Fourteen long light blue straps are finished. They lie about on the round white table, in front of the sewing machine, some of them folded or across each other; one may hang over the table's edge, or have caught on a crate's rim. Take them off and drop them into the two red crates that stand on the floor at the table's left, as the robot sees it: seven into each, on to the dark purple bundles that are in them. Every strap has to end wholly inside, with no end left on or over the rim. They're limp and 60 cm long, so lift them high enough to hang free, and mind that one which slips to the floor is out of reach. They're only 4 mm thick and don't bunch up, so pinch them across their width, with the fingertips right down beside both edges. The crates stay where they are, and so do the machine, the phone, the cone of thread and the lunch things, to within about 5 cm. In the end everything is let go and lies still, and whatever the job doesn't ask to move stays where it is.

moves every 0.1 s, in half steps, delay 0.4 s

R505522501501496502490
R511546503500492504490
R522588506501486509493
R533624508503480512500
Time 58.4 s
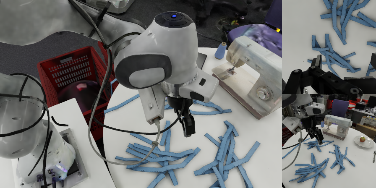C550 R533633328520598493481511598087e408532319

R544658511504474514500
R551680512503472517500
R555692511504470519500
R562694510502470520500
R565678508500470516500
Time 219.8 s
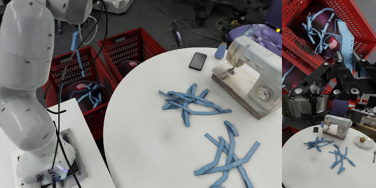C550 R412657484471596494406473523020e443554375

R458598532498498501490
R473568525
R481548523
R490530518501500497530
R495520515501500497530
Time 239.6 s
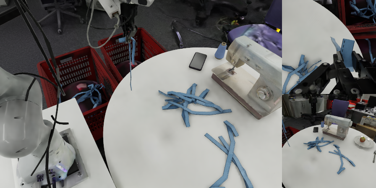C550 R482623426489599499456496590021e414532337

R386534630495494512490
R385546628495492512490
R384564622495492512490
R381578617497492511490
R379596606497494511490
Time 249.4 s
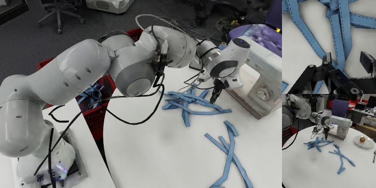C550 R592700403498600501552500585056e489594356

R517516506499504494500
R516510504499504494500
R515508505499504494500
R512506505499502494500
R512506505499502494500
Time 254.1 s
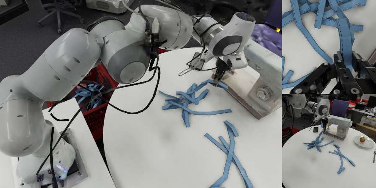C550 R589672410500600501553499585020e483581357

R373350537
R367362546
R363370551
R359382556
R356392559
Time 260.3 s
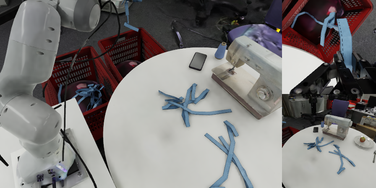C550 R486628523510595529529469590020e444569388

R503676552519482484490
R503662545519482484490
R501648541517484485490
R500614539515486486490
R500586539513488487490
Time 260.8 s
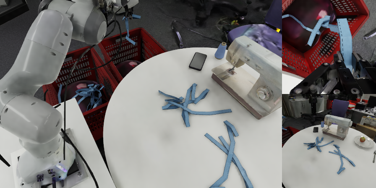C550 R485662537512590541522457588020e445587397

R501554537512490488490
R500534532512490488490
R500516528510492489530
R499506522508492490530
R497498518505494492530
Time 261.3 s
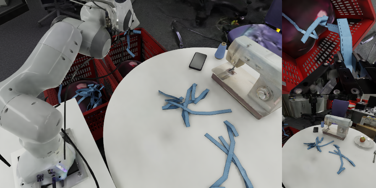C550 R485690541512587548515451586020e446604401

R495496515505494492522
R493496511503494494514
R492498510503494494505
R492498510501494495500
R493498509501496495500
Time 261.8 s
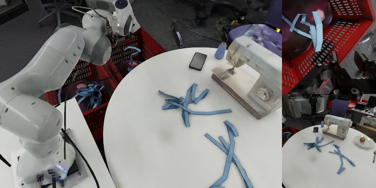C550 R486694543513585551513448584041e446612402

R496500505
hold
hold
hold
hold
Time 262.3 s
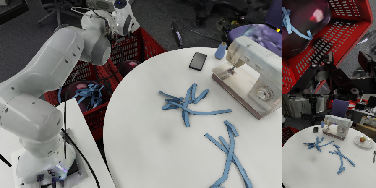C550 R485694545514584552509447584050e445613402

hold
hold
hold
R511496480
R522494459496500500500
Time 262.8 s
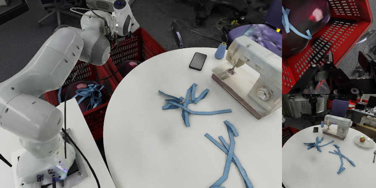C550 R485694545515584552509446584050e445613402

R542490417490500503500
R556482383484498505500
R569472345480498505500
R570464319478496506500
R563460303477496509500
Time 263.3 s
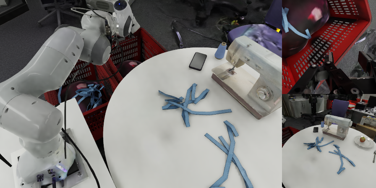C550 R487694544515583553509445583050e446611401

R552460297476494510500
R544462295477494511500
R541462297476492510500
R539464298476492510500
R537464299476492510500
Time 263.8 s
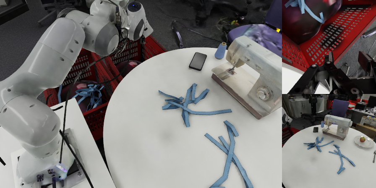C550 R507691521515588546510453588050e456592393

R538466304477492509500
R540468307477494509500
R539472310477494509500
R541474313478494510500
R541478318478492510500
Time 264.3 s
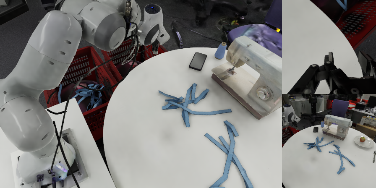C550 R525687488512593535510463593050e465574378

R545482320480492509500
R547488324480492509500
R549492327479494508500
R552500328479494508500
R552506332479494508500
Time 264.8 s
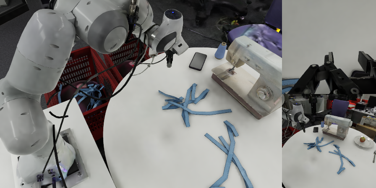C550 R541684455508597524510475596050e469564364

R553514334481494507500
R557522336481494507500
R553528353482494508500
R551534370483494507500
R543538403485494506500
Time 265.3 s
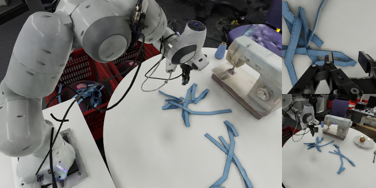C550 R557686422505599513509487599050e472561354

R537538425487494505500
R524530451489494504500
R516522468490494503500
R506510483492494502500
R501504490492494502500
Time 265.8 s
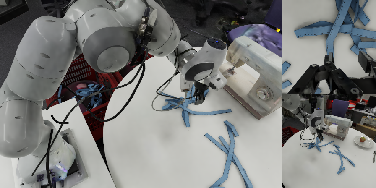C550 R568692396502600505509495599050e477564348

R498500492493496504500
R496498493493496504500
R496500493495496503500
R494500494494496501500
R494500494495496503500
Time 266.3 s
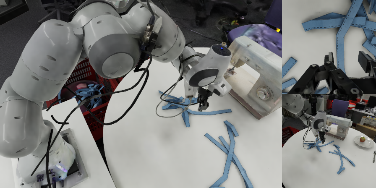C550 R572695391501600503508497600050e479567348

R496500498
hold
hold
hold
hold
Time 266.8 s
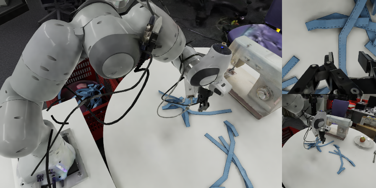C550 R571695390500600500506500600050e480567348

hold
hold
hold
hold
hold
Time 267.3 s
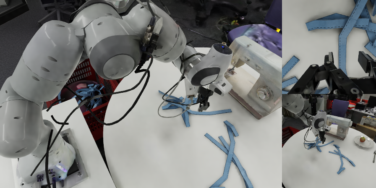C550 R571695390499600500505500600050e480567347

hold
R499516503
R501530506499498498500
R502554508
R503574510501496497500
R506574510
R508568509
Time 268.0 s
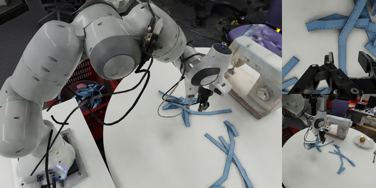C550 R571696390499600500506500600050e480568347

R510548508
R510532508
R510518506
R510510506
R509506504
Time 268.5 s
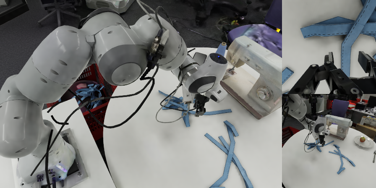C550 R570707390497600500505501600050e484574348

R508504505
R508504505
R508504505
R508502505
R505502501
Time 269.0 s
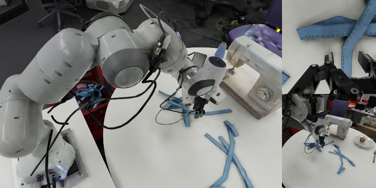C550 R570710390497600500505500600050e485576349

R503502498
hold
hold
hold
hold
hold
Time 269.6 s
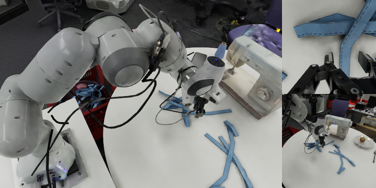C550 R571711391500600500505500600050e485576350

hold
hold
hold
hold
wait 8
R498496501
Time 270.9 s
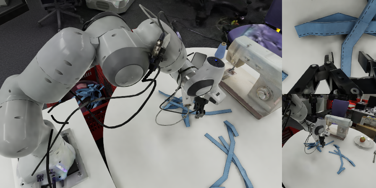C550 R571711391500600500504500600050e485576350

R498496501500500500460
R498496501500500500460
R498496501500500500460
R497498499500500500462
R497500499500500500471
R497500499500500500480
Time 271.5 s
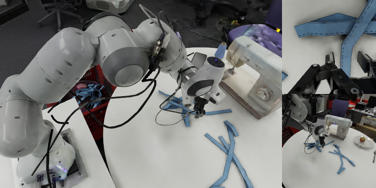C550 R571711391500600500504500600042e485576350

R497500499500500500480
R497500499500500500480
hold
hold
hold
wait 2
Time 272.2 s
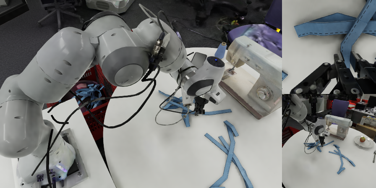C550 R571711391500600500504500600019e484576350

hold
R500488500
R500476500
R500450500
R498428501
R490394506
R480370509
R463342520
R447324529
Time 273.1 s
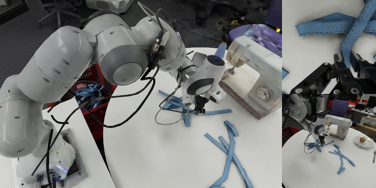C550 R571708391501600500504500600019e483574350

R437314535
R431310536
R428314543
R425320546498504504490
R422332560498506504490
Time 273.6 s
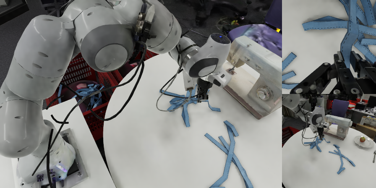C550 R569683395501600501503499600019e474561348

R419342571497506502490
R416354586498506501490
R417360600
R417370612
R420378619498506501490
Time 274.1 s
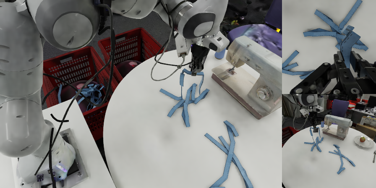C550 R556649405500600501502499600019e458546346

R427396617498506501490
R436412612498506501490
R454432592497506502490
R470446576497506502490
R490462554496508500490
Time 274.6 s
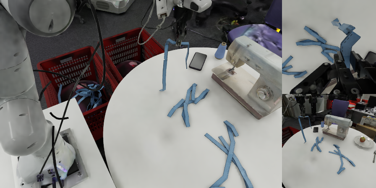C550 R537624425501600501502499600019e447541347

R504476542496508500490
R515488526496506500490
R521494516496506500490
R522498510496506498490
R521496508496506498490
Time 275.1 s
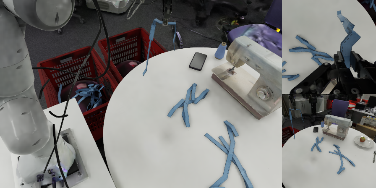C550 R525612440500600502501498600019e444541350

R521496508496506498490
R521496508496506498490
R519494509496504498490
R515492510
R510492508
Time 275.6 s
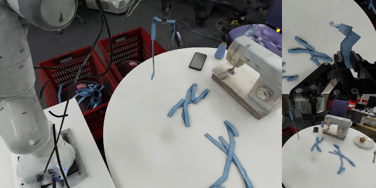C550 R525612442499600501502499600019e445541351

R505492504
R500494500
hold
hold
R498502497
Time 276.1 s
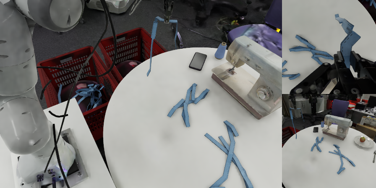C550 R527612443500600500504500600019e447543353

R498502497
R498502497
R498502497
R498502497
R498502497
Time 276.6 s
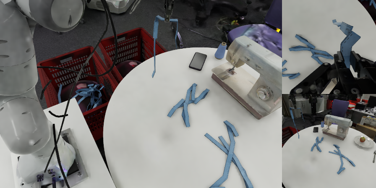C550 R527611443500600500504500600019e448543353

R498502497
R498502497
hold
hold
hold
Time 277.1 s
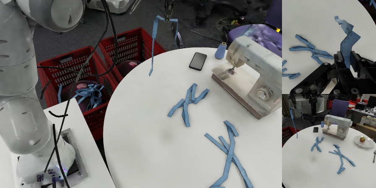C550 R527611443500600500504500600019e448543353

hold
hold
hold
hold
hold
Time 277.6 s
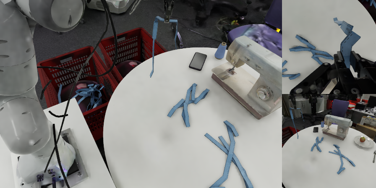C550 R527612443500600499504501600019e448543353

hold
hold
hold
hold
hold
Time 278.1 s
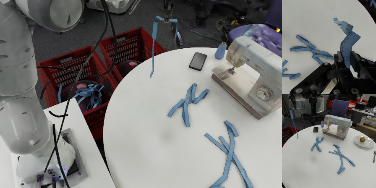C550 R527611443500600499504501600019e447543353

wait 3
R492500521503498501490
R480500542504498500490
R462500581508494498490
R444500614511492496490
R431504647513490495490
R426506666515490494490
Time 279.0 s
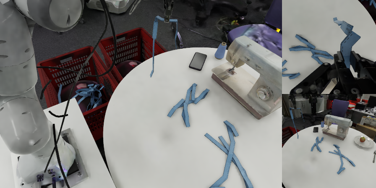C550 R527611444501600500504500600019e447543353

R429506679515490494490
R432506684517492493490
R436512686518492494490
R438518685518492494490
R442532685516492495490
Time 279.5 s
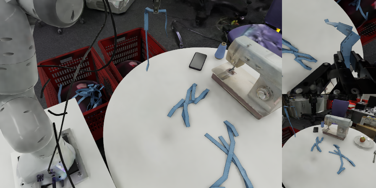C550 R515610464505600508495492600019e445544358

R444546684516492495490
R448570679519492496490
R452588675519492496490
R460614661519492496490
R466630648518494494490
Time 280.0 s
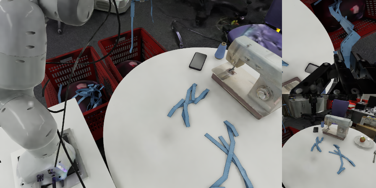C550 R499612495510598519485483597019e446553371

R477648627518494494490
R484660611518494494490
R494670592518494494490
R499674577518492492490
R503678563518490492490
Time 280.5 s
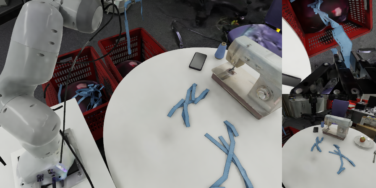C550 R488630523512594531474473593019e446569387

R502682555517490490490
R503670545516490491490
R504656542514490492490
R503626537512492493490
R505600536510494494490
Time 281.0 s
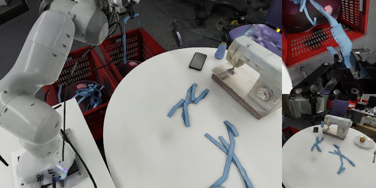C550 R485662537513590543467464587019e447586396

R508570533509496495490
R507550528507498496490
R509534523505500497530
R508524518503502498530
R506518515503502498530
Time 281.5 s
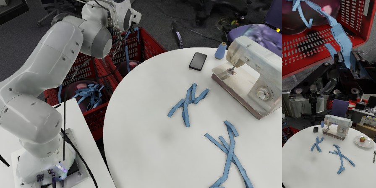C550 R484688541513586550460459582019e447602400

R504516511502502499522
R504516507501502497513
R506518506499502498505
R505518504
R505514504
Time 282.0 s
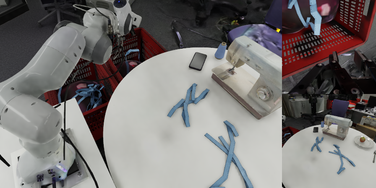C550 R485692544514584552458457580040e447610401

R505508504
R504500502
R503496501
R502494499
hold
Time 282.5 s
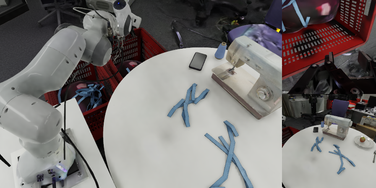C550 R485694544515584552458457580049e446612401

hold
R498502497
R498502497
hold
hold
